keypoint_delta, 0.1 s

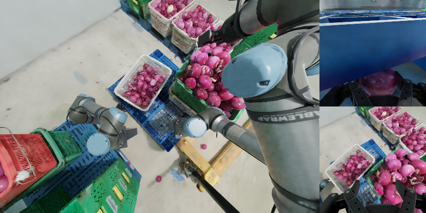R 239 325 356, -9 88 46, 98 0 19, 88. L -376 1352 275, 81 45 37, 41 0 -91, 78. Camera 1381, 6 98 20, 100 -7 0

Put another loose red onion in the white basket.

L494495497483501537517501463
